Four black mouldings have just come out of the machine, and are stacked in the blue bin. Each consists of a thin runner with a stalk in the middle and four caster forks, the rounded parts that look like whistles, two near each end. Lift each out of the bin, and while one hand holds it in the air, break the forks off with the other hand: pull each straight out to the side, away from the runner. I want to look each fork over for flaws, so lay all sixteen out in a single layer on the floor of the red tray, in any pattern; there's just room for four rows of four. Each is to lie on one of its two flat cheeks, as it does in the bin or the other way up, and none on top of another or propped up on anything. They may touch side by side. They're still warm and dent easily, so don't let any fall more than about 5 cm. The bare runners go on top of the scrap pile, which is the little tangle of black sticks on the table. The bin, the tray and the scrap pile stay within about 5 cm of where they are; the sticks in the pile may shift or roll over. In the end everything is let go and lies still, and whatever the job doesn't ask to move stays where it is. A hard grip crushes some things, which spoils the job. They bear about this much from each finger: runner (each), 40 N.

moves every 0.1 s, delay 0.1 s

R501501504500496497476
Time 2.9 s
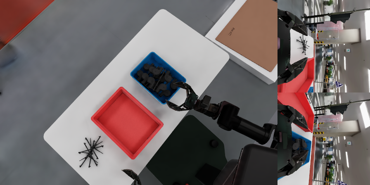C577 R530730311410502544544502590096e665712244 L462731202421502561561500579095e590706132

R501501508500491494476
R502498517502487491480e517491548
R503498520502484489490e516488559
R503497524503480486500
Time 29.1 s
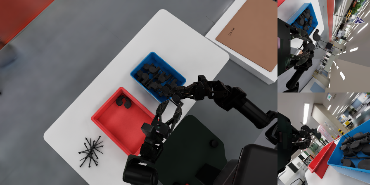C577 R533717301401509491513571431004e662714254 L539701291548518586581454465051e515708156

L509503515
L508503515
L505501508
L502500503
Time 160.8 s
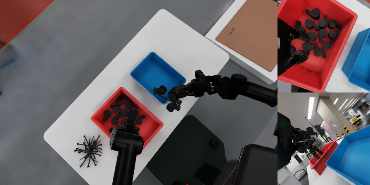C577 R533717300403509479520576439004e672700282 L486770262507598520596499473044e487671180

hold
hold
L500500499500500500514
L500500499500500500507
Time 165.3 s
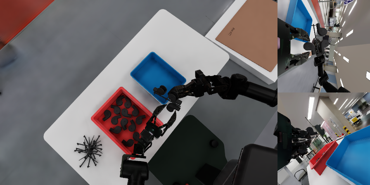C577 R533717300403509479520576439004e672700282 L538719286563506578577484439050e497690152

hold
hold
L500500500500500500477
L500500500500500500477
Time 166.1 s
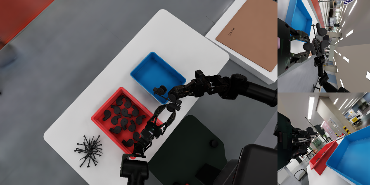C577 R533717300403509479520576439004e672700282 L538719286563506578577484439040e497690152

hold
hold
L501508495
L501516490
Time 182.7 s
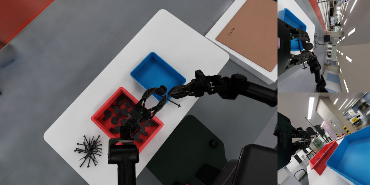C577 R533717300403509479520576439004e672700282 L525705305564512576577488437048e495688168

L503501502
hold
hold
hold
L500500500499499500480
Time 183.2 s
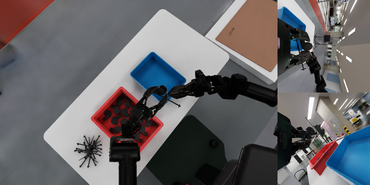C577 R533717300403509479520576439004e672700282 L526705305564512576577488437048e495689170

L500500500499499500480
L501499500500500500485
L501499500500500500489
L500499500500500500489
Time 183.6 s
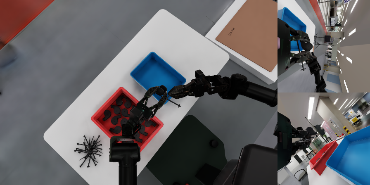C577 R533717300403509479520576439004e672700282 L526705305563513576577488438039e495688170

L500499500500500500489
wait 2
L501492504
L501484509
L499477510
L496475508
L485480493
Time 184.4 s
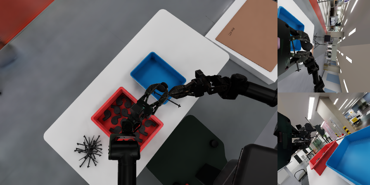C577 R533717300403509479520576439004e672700282 L526698308564513576577487438039e493686170

L478482480
L467503468492498507490
L464519462484497513490
L463529460480496516490
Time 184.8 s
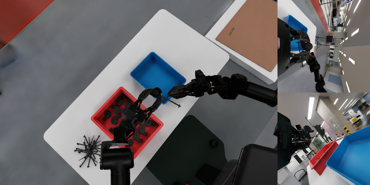C577 R533717300403509479520576439003e672700282 L515699296560527575579487441039e489679163

L466536460478496517490e492477481
L467539460477496518490e494481489
L467535461478496518490
L466536461477496518490
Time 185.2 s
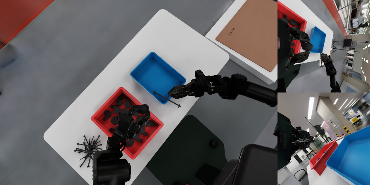C577 R533717300403509479520576439003e672700282 L500715279544564563586489450039e486669157

L466539460476496517490
L467539460477496517490
L467539460477496517490
L472546466481497514490
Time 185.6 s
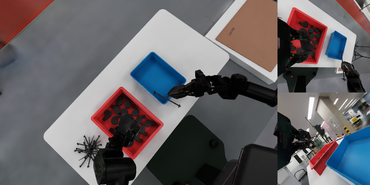C577 R533717300403509479520576439003e672700282 L486732261521590537591496459039e484664159

L476553471486498510490
L483558477492499505490
L489558484497499501490e507526495
L495549489e508525496
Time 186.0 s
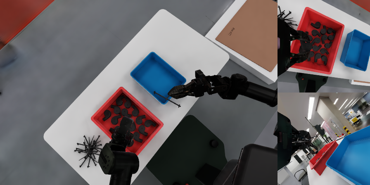C577 R533717300403509479520576439003e672700282 L478753253511596527592501460039e485667162

L500539493
L499526498
L499522497
L499520498
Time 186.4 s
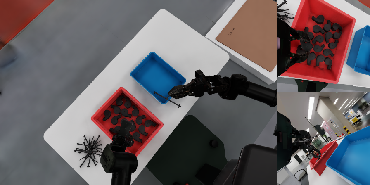C577 R533717300403509479520576439003e672700282 L478765252512596527592499460039e487673161

L500519499
L500512498
L500505498
L498502499
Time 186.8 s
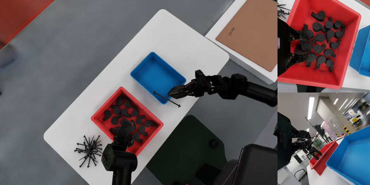C577 R533717300403509479520576439003e672700282 L478769252512596526592499461039e488675162

L498502500
L499502499
hold
hold
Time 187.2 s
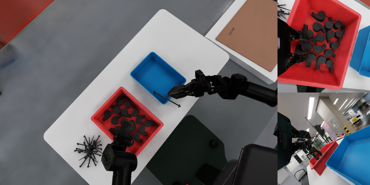C577 R533717300403509479520576439003e672700282 L478770252512596526592499461039e488675162

hold
hold
L499500500500500500514
L499500500500500500507
hold
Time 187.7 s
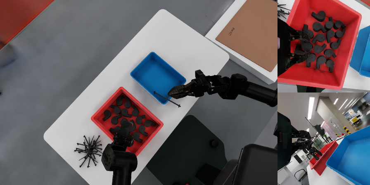C577 R533717300403509479520576439003e672700282 L478770252512596526592499461046e488675162

hold
hold
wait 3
L500491500
L500482500
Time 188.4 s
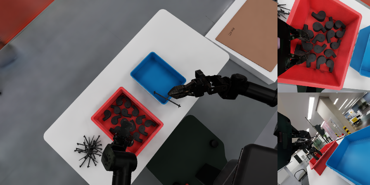C577 R533717300403509479520576439003e671700281 L478769251512596526592499461046e487675162

R493502500505502500498 L500473501
R487504501511505501498e492513486 L499469503
R480502501515507503498e488518481 L502459507
R476502503517509503498 L506449510
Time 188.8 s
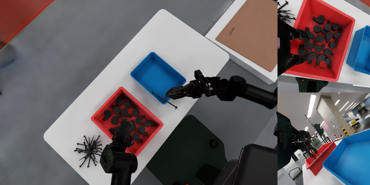C577 R528720301402512487517585450003e669704278 L478757251513596525592498461046e486670161

R475502501519509503498 L511441517504496498500
R475501500519509504498 L514440521508491496500
R475502500518509503498 L515457524513485493500
R474503499518508503498 L517476524516480489500
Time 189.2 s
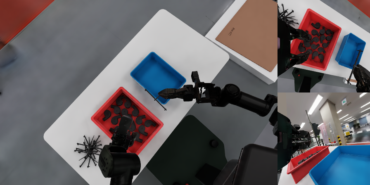C577 R519723302401510504509597475003e663710271 L483736259514592537596496473046e486671161

R474502499518508503498 L519488519516478486500
R474504500518509503498 L518488519516478486500
R475504499518508503498 L517488519516477487500
R476505499517508502498 L517488518516477486500
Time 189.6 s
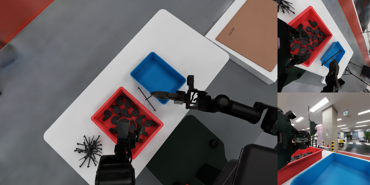C577 R509725303402504518504600504003e655715265 L491731268512578561598482503046e496688158

R480504500513506502498 L518488517516478486500e538541485
R484502498509504502498 L515489516516478487500e535530477
R492501501505503501498 L513494512513481489500
R497500499 L516495511511484489500
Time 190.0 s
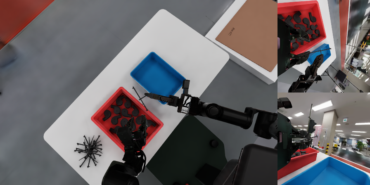C577 R503727303403499525503598518003e649717262 L496726276503560580589462525046e511704155

Re502498510 L511500514508489493500
Re503497512 L507506516504494496500
L504504509
L502502503
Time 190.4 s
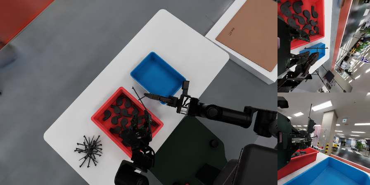C577 R502727303403498525503598518003e649717263 L499726281498554584583454532046e520711155

hold
hold
hold
hold
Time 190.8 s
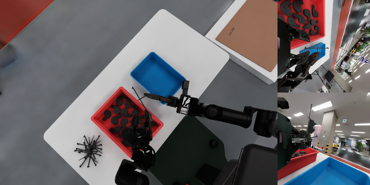C577 R502726303403498526503598518003e649717264 L499727281498554584583454532046e520711155

hold
hold
hold
L503503509500501501476
L506506517500501501476
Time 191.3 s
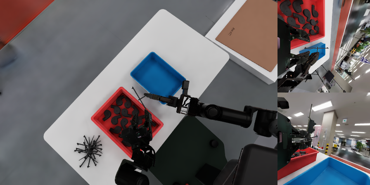C577 R502727303403498526503598518003e649717264 L499727282497554584583455532040e520711156

L508507520501501500482
L505507518500501500494
L502508515
L501508514
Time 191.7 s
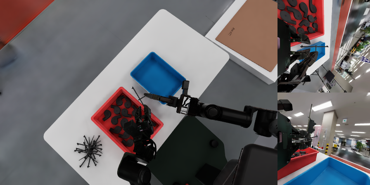C577 R502727303403498526503598518003e649717264 L501730290498554584584455531023e521712161

L501505508
L501502503
hold
hold
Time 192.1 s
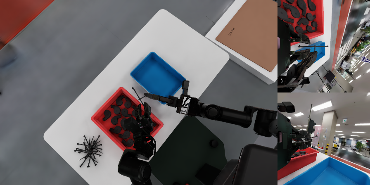C577 R502727303403498526503598518003e649717264 L501731292498555584584455531023e520712163

hold
hold
L501500500501500500477
L500500500500500500477
L501501499500500500486
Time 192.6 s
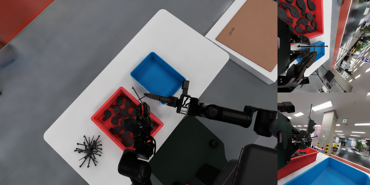C577 R502727303403498526503598518003e649717264 L501731292498554584584455531005e521712163

hold
hold
hold
hold
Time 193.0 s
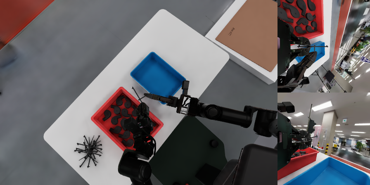C577 R502727303403498526503598518003e649717264 L501731292498554584584455531005e521712163

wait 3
R500499501500500500540
R500499501500500500540
R500500500500500500540
R500500499500500500527
R500500499500500500515
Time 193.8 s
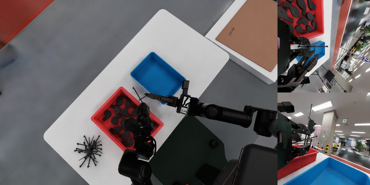C577 R502726303403498526503598519049e649717264 L501731292498554584584455531005e521712163

R500500500500500500508
hold
hold
hold
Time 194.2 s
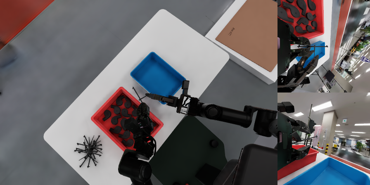C577 R502726303403498526503598519056e650717264 L501731292498554584584455531005e521712162

hold
R510501497
R520501494
R532502497 L489501494
R540502500 L478502488
R542503503 L463503476497498500496
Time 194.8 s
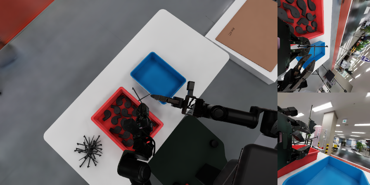C577 R514726302403497525502598519056e659714263 L498732290499554584584454530005e518711161

R540503504 L457502469495497500496
R531502504 L451500461491495499496
R523502503 L450498455489494499496
R512501502 L447496453489493499496
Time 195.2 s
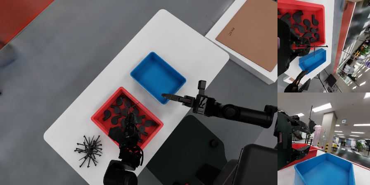C577 R526727303403498526503598519056e669709263 L480733274496564577581457540005e511705155

R504501501 L447497452488493499496
L448497453488493499496e470467484
L448496454488493499496e469461481
L449500452487493499496
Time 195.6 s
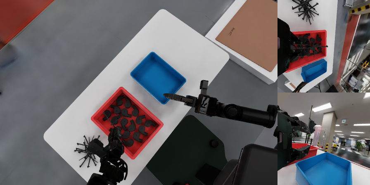C577 R527727303403498526503598519056e671708263 L460732254490576564576464555005e501694151

L452500452487493498496
L452499452487493498496
L451498453488494498496e478459497
L457515459490495499496e484467494
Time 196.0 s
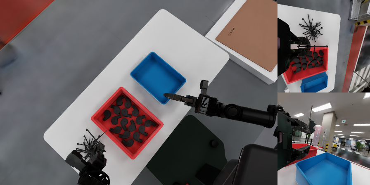C577 R527727303403498526503598519056e671708263 L441732235488587548569472567005e493682149

L461533462491496500496
L480544476495498499496
L488544486
L497541491
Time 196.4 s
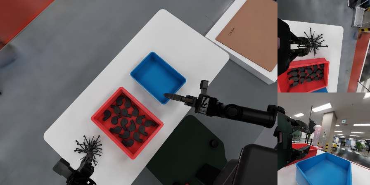C577 R527727303403498526503598519056e671708263 L428747224485590542566477571005e490676147

L500534492e501501498
L501526496e500500499
L501524496
L501514499
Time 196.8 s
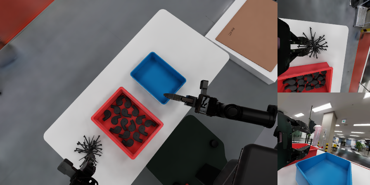C577 R527727303403498526503598519056e671708263 L428758222485590541566478572005e491677147

L503507499
L502502500
hold
hold
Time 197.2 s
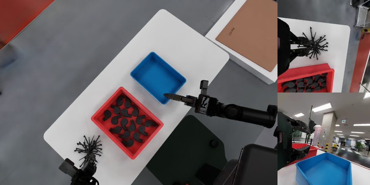C577 R527727303403498526503598519056e671708263 L428760222486590541566478572005e491677147

hold
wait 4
L499499500500500500516
L499500500500500500516
L499500500500500500513
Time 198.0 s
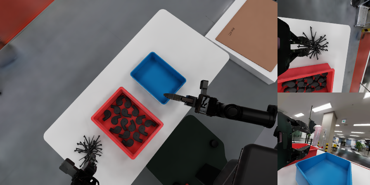C577 R527727303403498526503598519056e671708263 L428760222486590541566478572015e491678147

L500500500500500500506
hold
hold
hold
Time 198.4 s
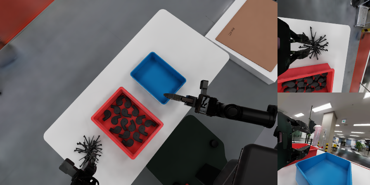C577 R527727303403498526503598519056e671708263 L428760222486590541566478572020e491677146

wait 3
L501489497
L502477494
L501466493
L502461496
L502455499
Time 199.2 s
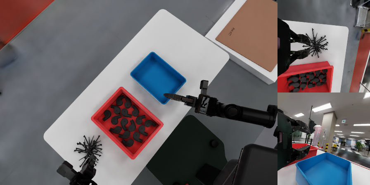C577 R527727303403498526503598519056e671708263 L430748220487590540566478572020e490674143

L503453500
L501461501e495481495
L500471501e495481495
L499488497
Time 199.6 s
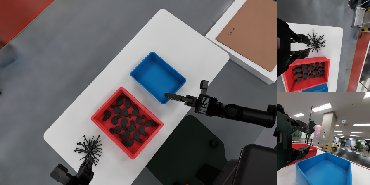C577 R527727303403498526503598519056e671708263 L432733220486590541566477572020e489669142

L500497499
hold
hold
hold
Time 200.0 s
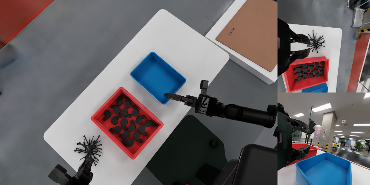C577 R527727303403498526503598519056e671708263 L432732220486590541566477572020e488667141

hold
hold
hold
hold
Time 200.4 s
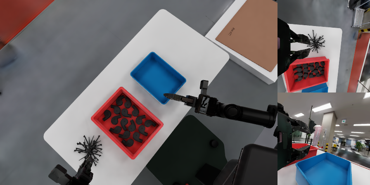C577 R527727303403498526503598519056e671708263 L432732220486590541566478571020e488667141

hold
hold
hold
hold
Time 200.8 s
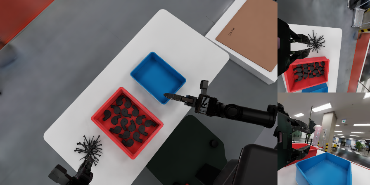C577 R527727303403498526503598519056e671708263 L432732220486590541566478572020e488667141

hold
hold
hold
hold
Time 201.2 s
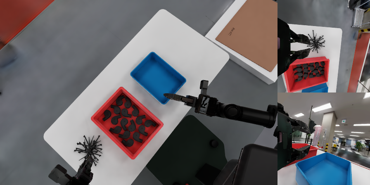C577 R527727303403498526503598519056e671708263 L432732220486590541566478572020e488667141

done
